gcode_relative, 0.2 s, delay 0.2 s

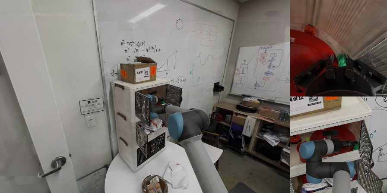R 885 -162 603, 47 -81 -36, -63 -59 50, 39. Camera -17 497 1009, 84 -45 -31, -47 -88 -1

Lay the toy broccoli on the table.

G91 G1 X0.3 Y-0.5 Z-0.5 A0.2 B0.1 C0.0 S0.0
